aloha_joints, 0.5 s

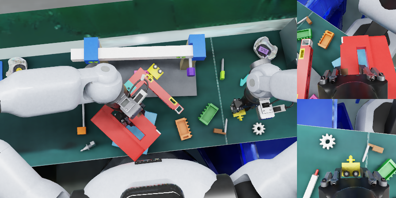R joints -111 -42 29 118 -42 29 -19, 247 -343 45, -16 4 -99, -11 99 6, 45. L joints 139 53 -90 -121 -29 18 51, 246 17 139, -25 -25 -94, -65 76 -3, 44. Camera 120 -3 1273, 17 -2 -99, -11 -99 0
[2.421, 0.917, -1.568, -2.111, -0.507, 0.320, 0.890, 0.49, -1.941, -0.728, 0.511, 2.053, -0.740, 0.503, -0.329, 0.50]

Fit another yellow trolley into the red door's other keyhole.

[2.421, 0.917, -1.568, -2.111, -0.507, 0.320, 0.890, 0.00, -1.668, -0.474, 0.243, 2.022, -0.936, 0.447, 0.141, 0.00]
